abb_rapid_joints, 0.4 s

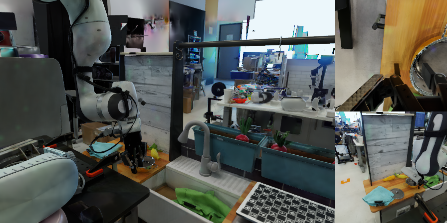R joints 9 53 -10 -121 -12 176 96, 514 -27 21, 2 -14 -99, 99 16 0, 35. Camera 23 -598 459, 74 62 -26, 64 -77 0
MoveAbsJ [9.2,53.5,-10.3,-121.2,-11.7,175.8,95.8], vmax, fine, tool0;
g_MoveTo 34.5;

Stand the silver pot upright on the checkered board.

MoveAbsJ [9.0,53.3,-9.9,-121.2,-11.6,175.7,95.7], vmax, fine, tool0;
g_MoveTo 34.0;
